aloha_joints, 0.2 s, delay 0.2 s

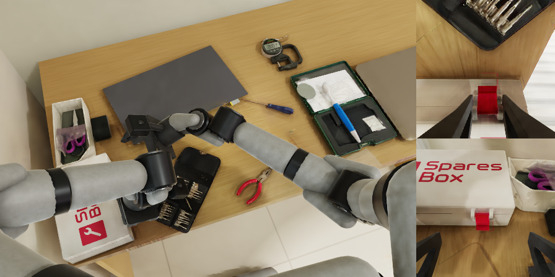R joints -15 13 -40 -89 -5 12 -59, 424 155 73, -11 87 -48, 99 13 0, 89. L joints -64 38 -97 -110 28 75 -22, 295 180 49, -4 31 -95, -99 -12 0, 30. Camera 27 74 851, 45 -12 -88, -25 -97 0
[-1.125, 0.657, -1.695, -1.914, 0.495, 1.311, -0.381, 0.33, -0.269, 0.225, -0.706, -1.554, -0.089, 0.208, -1.033, 0.99]

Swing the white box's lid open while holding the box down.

[-1.280, 0.773, -1.719, -2.042, 0.509, 1.252, -0.462, 0.27, -0.269, 0.225, -0.706, -1.554, -0.089, 0.208, -1.033, 0.99]
